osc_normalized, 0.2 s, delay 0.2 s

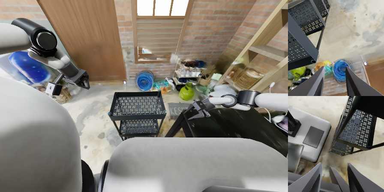R 326 -199 888, -11 63 -77, 92 35 16, 36. L 404 356 1032, 19 -7 -98, 36 93 0, 31. Base. Camera 64 61 1326, 69 -1 -73, 0 -100 2

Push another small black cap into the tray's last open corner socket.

[-0.048, -0.051, -0.027, -0.056, -0.054, 0.043, 0.16, 0.000, 0.000, 0.000, 0.000, 0.000, 0.000, 0.30, 0.000, 0.000, 0.000]
